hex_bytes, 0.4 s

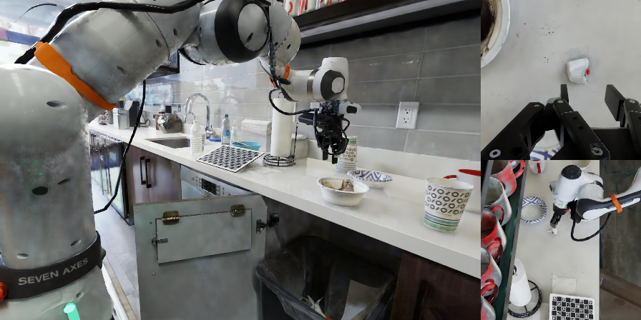R 337 173 853, 11 98 13, -38 -8 92, 45. Camera 269, 1 21 98, 100 -3 0

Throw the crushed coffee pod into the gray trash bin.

7B58388468008128027B5
